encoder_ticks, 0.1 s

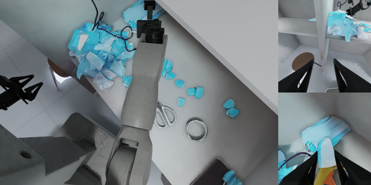R joints -27 -11 29 70 -12 -38 21, 745 -5 48, 58 52 -62, 63 -78 -7, 47. L joints -56 34 -10 -122 19 -12 -22, 254 252 19, 94 -7 -33, -7 -100 0, 58. Torso joints -310. Base. Camera 327 -248 651, 21 14 -97, 56 -83 0
1741,1919,2377,2849,1909,1615,2290,47,1409,2434,1935,660,2265,1913,1802,58,-310,0,0,2048

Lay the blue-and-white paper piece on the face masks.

1717,1944,2378,2802,1907,1626,2270,42,1409,2434,1935,660,2265,1913,1802,58,-310,0,0,2048
